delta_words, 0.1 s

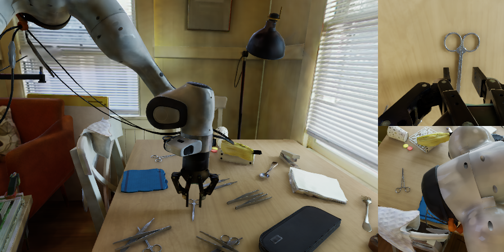R 26 404 611, -1 100 -3, 100 1 -3, 30. Camera 432, 1 27 96, 100 -3 0

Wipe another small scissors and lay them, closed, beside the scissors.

R right 4 down 12 away 4 tipaway 1 cw 2 open 1
